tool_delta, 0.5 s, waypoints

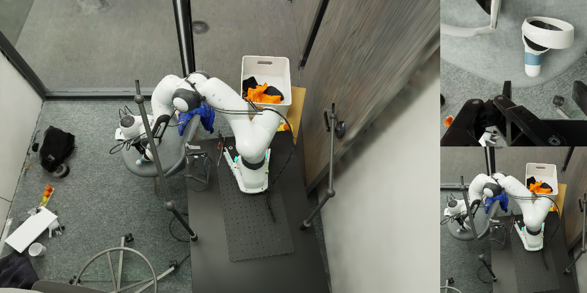R -483 1573 789, -11 99 7, 70 13 -70, 67. Camera 1586, 0 89 45, 100 0 0

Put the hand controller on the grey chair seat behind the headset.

R500500502500500500499
